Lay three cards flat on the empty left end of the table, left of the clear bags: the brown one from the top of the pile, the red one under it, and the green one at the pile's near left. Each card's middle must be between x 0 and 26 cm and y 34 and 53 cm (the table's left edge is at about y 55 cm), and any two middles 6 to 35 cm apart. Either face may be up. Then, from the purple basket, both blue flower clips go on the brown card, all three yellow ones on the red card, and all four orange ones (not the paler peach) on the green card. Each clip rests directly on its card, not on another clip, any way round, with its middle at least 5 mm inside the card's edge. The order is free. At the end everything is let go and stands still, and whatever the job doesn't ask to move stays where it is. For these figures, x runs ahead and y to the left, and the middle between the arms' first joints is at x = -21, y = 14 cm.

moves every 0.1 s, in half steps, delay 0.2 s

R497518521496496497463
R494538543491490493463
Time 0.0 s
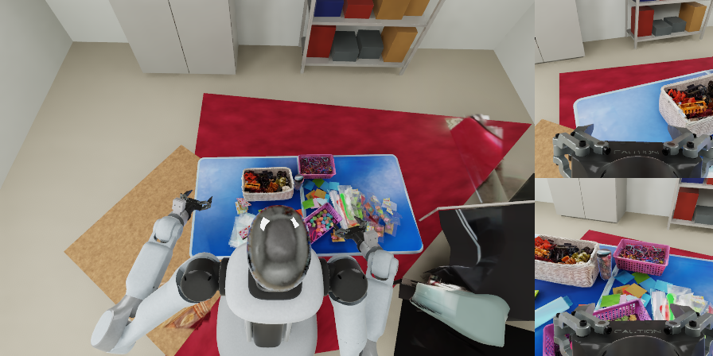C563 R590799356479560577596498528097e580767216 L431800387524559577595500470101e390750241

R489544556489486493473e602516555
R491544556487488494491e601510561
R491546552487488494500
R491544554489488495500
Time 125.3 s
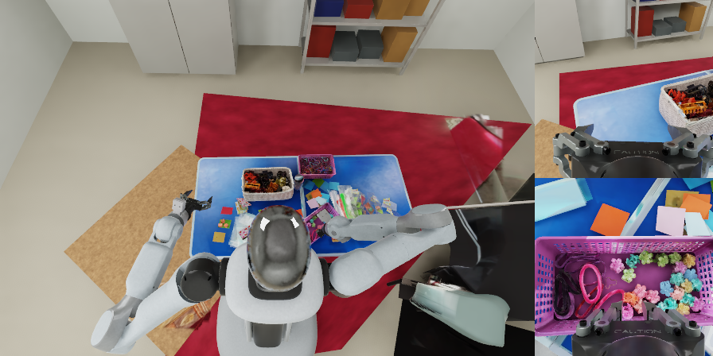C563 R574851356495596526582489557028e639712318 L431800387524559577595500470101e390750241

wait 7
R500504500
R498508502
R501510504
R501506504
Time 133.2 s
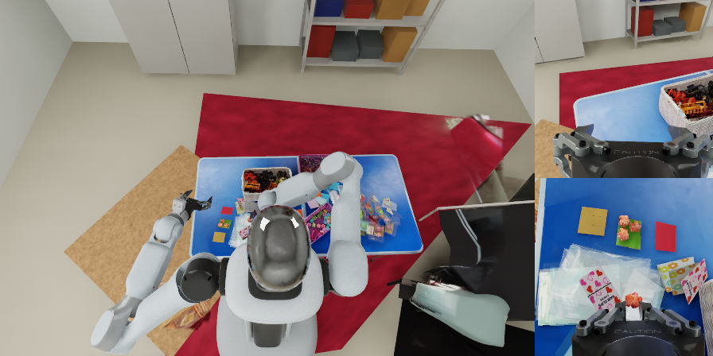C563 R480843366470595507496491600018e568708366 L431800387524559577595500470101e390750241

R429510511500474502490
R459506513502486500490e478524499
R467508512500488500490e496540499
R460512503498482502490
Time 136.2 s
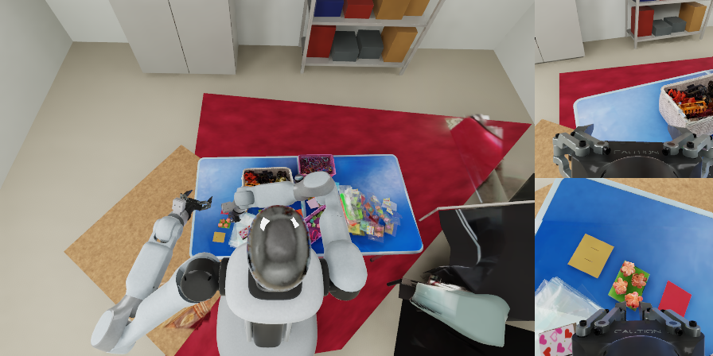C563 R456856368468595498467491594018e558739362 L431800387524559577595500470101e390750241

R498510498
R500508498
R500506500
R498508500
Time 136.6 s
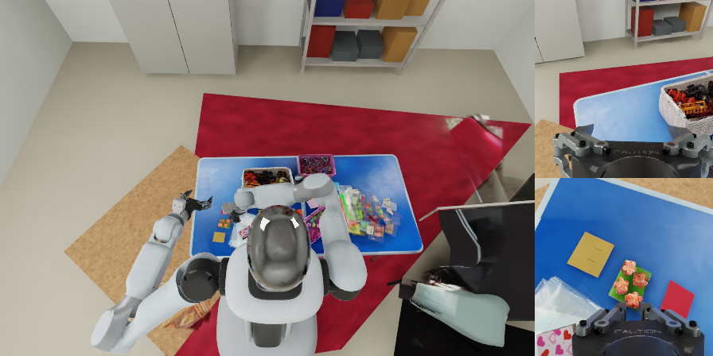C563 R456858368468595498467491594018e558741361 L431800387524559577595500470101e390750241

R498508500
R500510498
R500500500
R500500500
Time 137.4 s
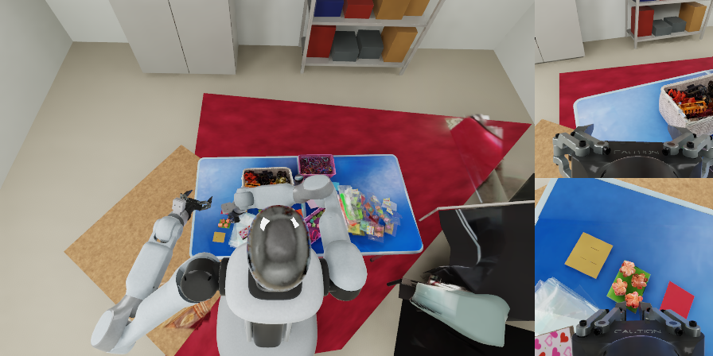C563 R456858369467595498467491594018e558743360 L431800387524559577595500470101e390750241

R500502500500500500514
R500502500500500500510
R502500500500500500507
hold
hold
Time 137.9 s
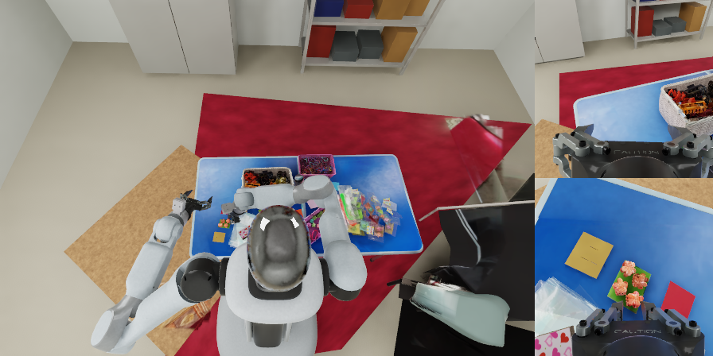C563 R456859368467595498467491594026e561741361 L431800387524559577595500470101e390750241

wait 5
R518458502
R534416501
R549414504
R560434494
R565452491498496500500
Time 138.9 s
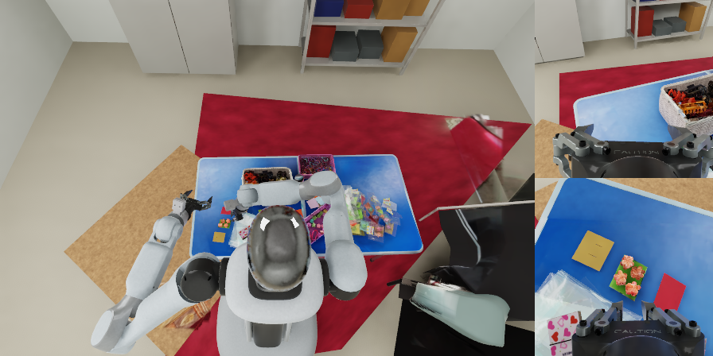C563 R462846370467595498467490594026e568735362 L431800387524559577595500470101e390750241

R560458494
R562466496
R566472495498498500500
R568478495
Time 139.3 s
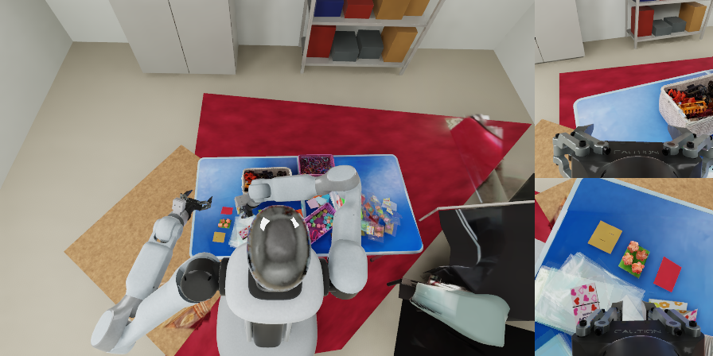C563 R476837369467594497466491594026e581726362 L431800387524559577595500470101e390750241

R568482497498498500500e549450489
R572490494e547452488
R575494500500496498500
R574502496
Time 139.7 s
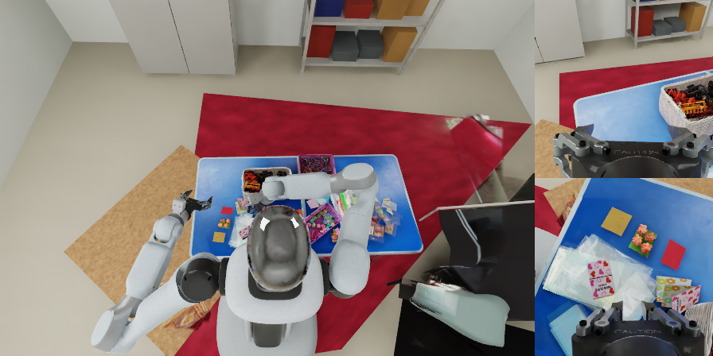C563 R492833369467594496465492593026e594718359 L431800387524559577595500470101e390750241

R572504496
R574506496498498500500
R572506496
R572508498
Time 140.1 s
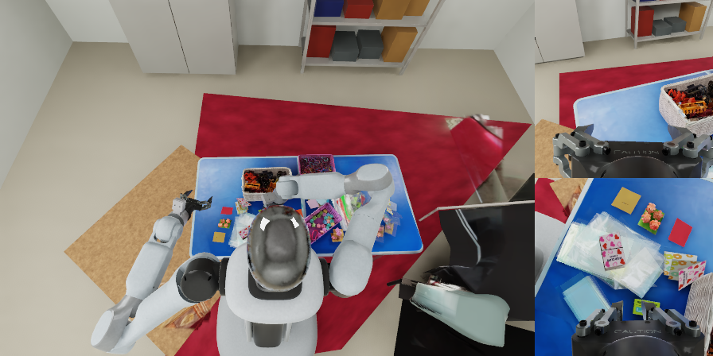C563 R505834369467594495463492593026e603713355 L431800387524559577595500470101e390750241

R572508496498498500500
R574506498
R575506500
R572506498498500498500
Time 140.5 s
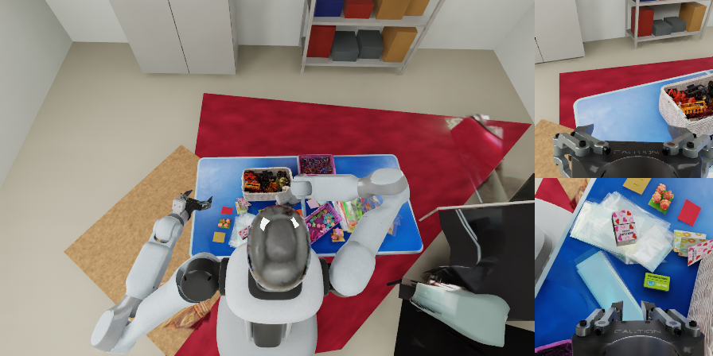C563 R520835370467594494462493592026e613710349 L431800387524559577595500470101e390750241

R572506496
R573506500498498500500e545502458
R575506500e545506456
R573506500
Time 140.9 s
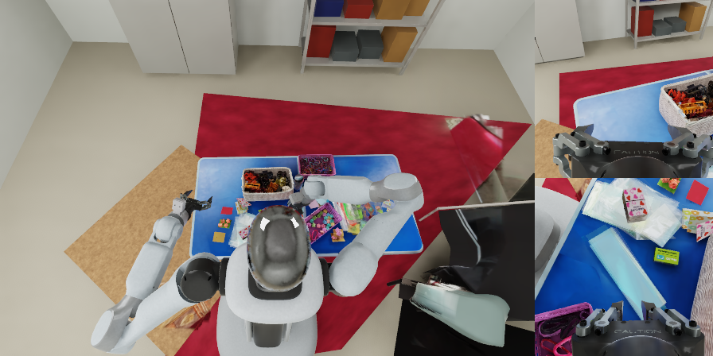C563 R535835369467594492461494592026e621708341 L431800387524559577595500470101e390750241

R573506500
R575504502498500498500
R575504502
R575504504498498500500e532508455
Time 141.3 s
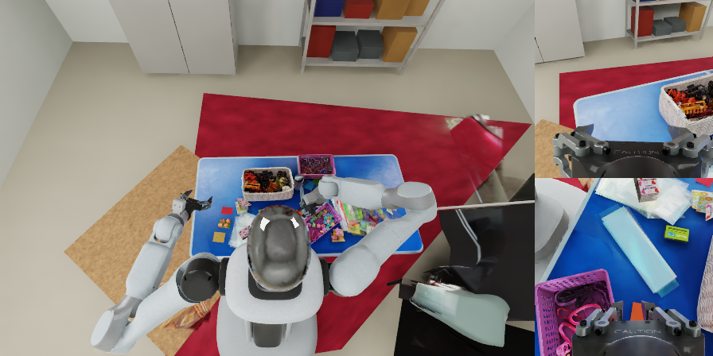C563 R551836369467594491460495592026e630708332 L431800387524559577595500470101e390750241

R577504502e532512453
R573504504
R573504500
R575504500
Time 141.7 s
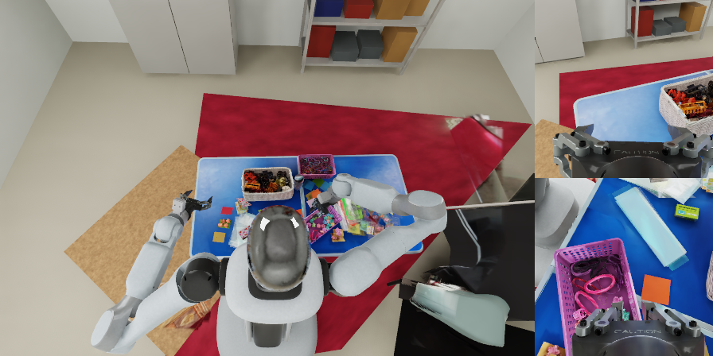C563 R564836370467594490459495591026e635709325 L431800387524559577595500470101e390750241

R577504502498500498500
R577506502
R575508504500498500500e516514470
R546508500e511514478
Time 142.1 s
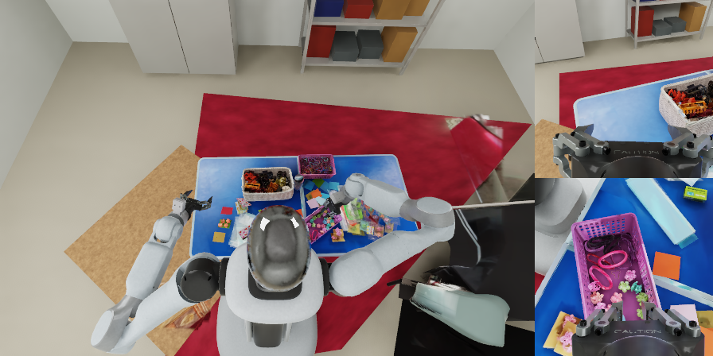C563 R579836370467594489458496591026e638709319 L431800387524559577595500470101e390750241

R524526497
R513540494
R515542492
R505536491
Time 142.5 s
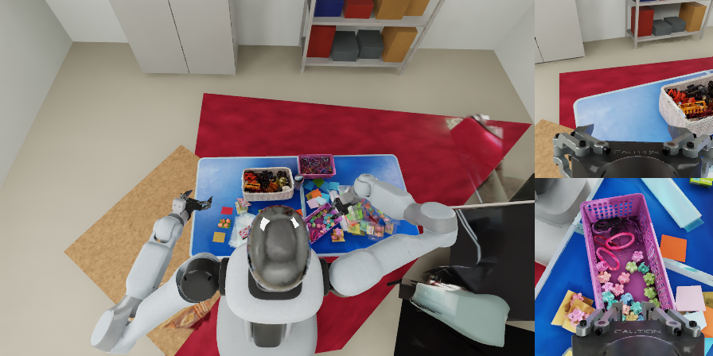C563 R586841370467594490458495591026e639711317 L431800387524559577595500470101e390750241

R497530494
R495526493
R497522492
R497518494
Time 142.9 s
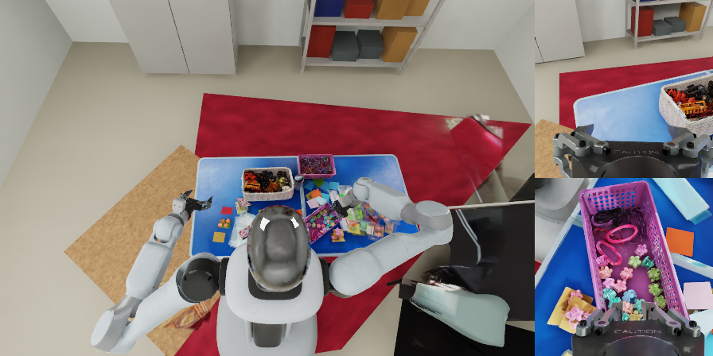C563 R585846369467594490458495591026e638713319 L431800387524559577595500470101e390750241

R497516494
R499516496
R499516494
R499514494
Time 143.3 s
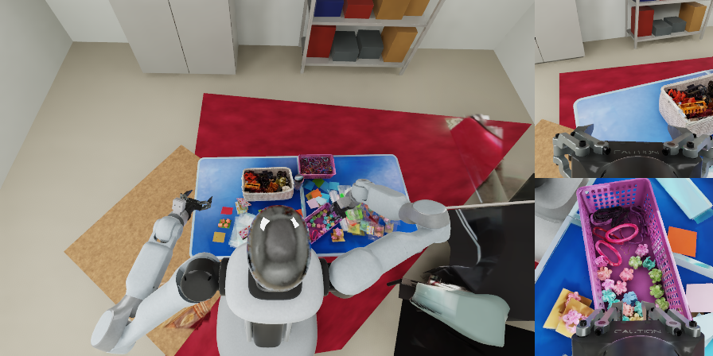C563 R585849369467594489458495591026e637714320 L431800387524559577595500470101e390750241

R499512494e500514500
R499508496e500512498
hold
R504502499
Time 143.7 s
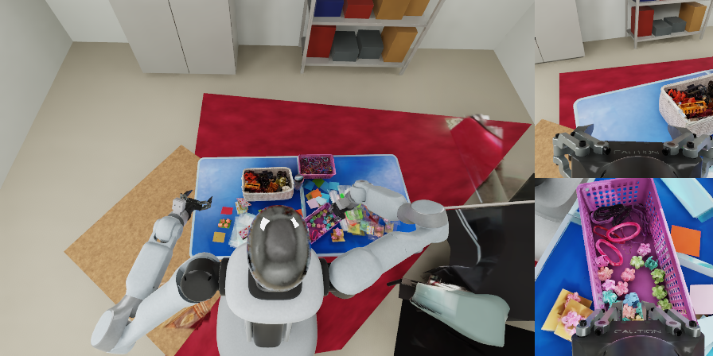C563 R584850368467594489457495590026e637716320 L431800387524559577595500470101e390750241

R504502497
R504502497
hold
hold
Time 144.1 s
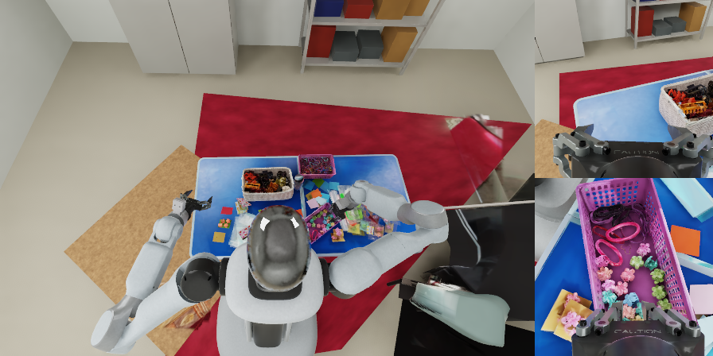C563 R584851368467594489458496591026e637716320 L431800387524559577595500470101e390750241

hold
R498506498
R496510499
R496510499
R496508501
R496508499
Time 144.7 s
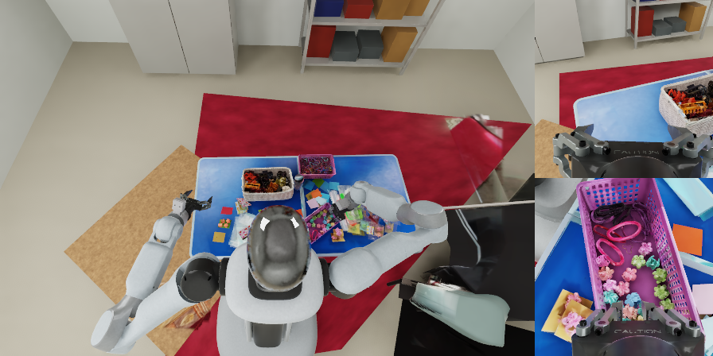C563 R584852368467594489458496591026e637716321 L431800387524559577595500470101e390750241

R494510499
R494510499
R496508499
R498508498
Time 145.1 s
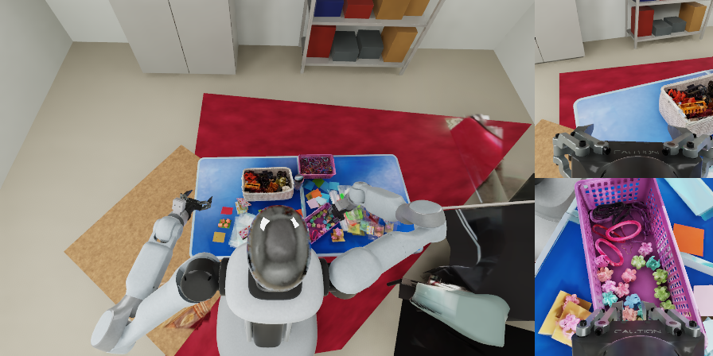C563 R583853368467594489458496591026e636717321 L431800387524559577595500470101e390750241

R496510499
R496510499
R496512499
R496512499
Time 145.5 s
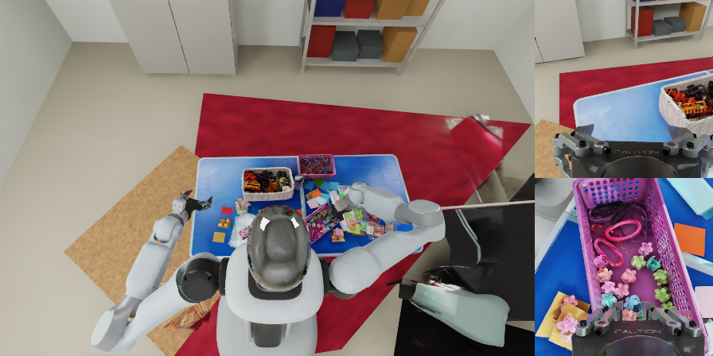C563 R583855368467594489458496591026e636718322 L431800387524559577595500470101e390750241

R496510497
R497508496
R498508498
R498506498
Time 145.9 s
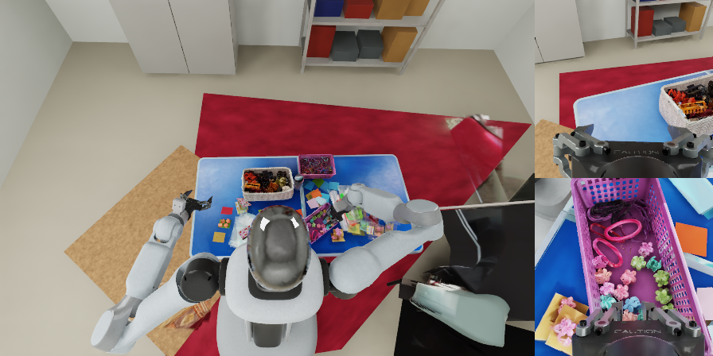C563 R582857367467594489458496591026e635719323 L431800387524559577595500470101e390750241

hold
hold
hold
R500502498498500498483
R500500500498500500483
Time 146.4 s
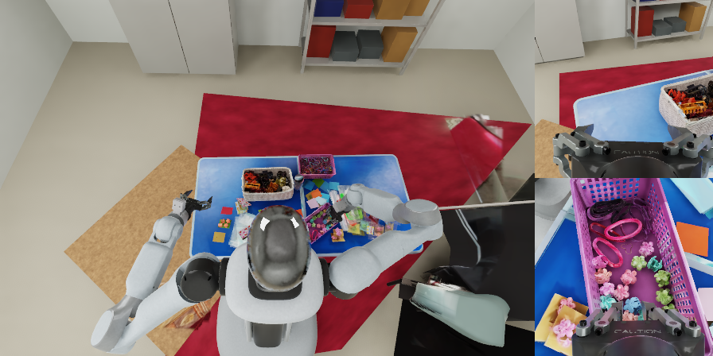C563 R582857367467594489458496591025e635719323 L431800387524559577595500470101e390750241

R500500500500500500486
R500500500500500500486
R500500498500500500486
hold
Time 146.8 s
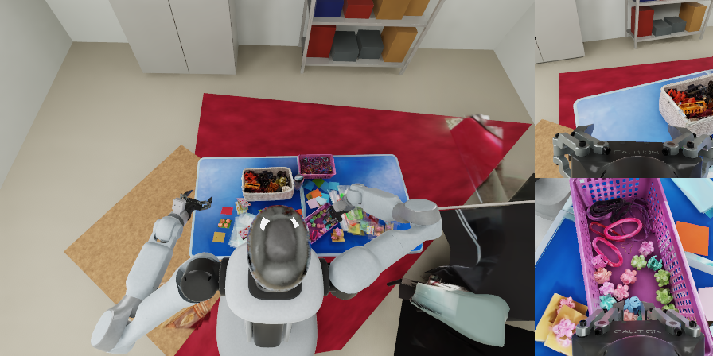C563 R582857367467594489458496591024e635719323 L431800387524559577595500470101e390750241

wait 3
R500494500
R500488500
R500478502
R499472504
R499466506
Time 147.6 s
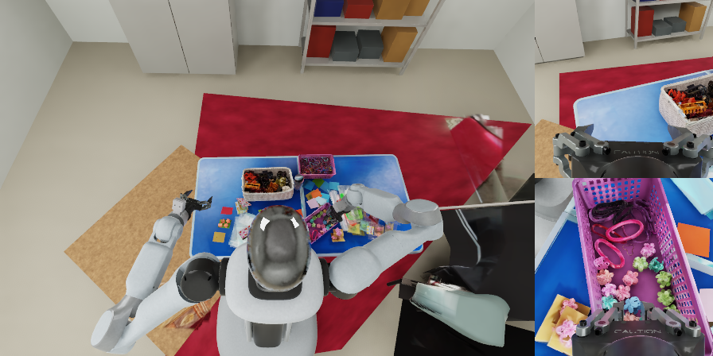C563 R582855366467594488458497591024e636718322 L431800387524559577595500470101e390750241

R497460506
R487430506
R476404505
R450424505e514490472
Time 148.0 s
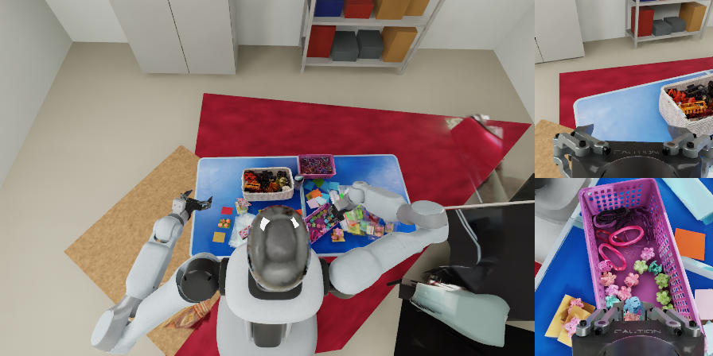C563 R582844366468594488458498591024e638715318 L431800387524559577595500470101e390750241

R429458499503500504490e503508492
R422484488
R426494490499500504490
R422496490
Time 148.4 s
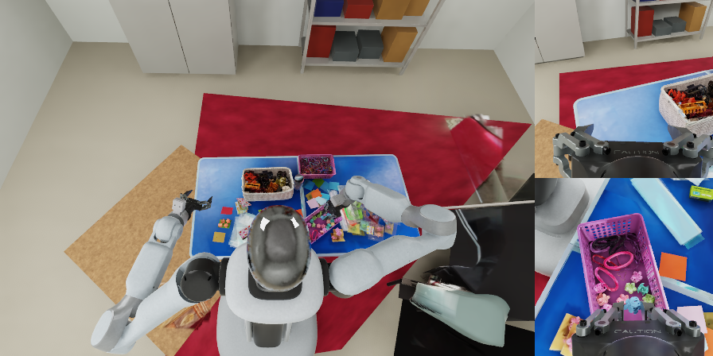C563 R570837365467594489459496591024e639713317 L431800387524559577595500470101e390750241

R426498492
R424498490499500504490
R424498490e487526522
R426500490e485530520
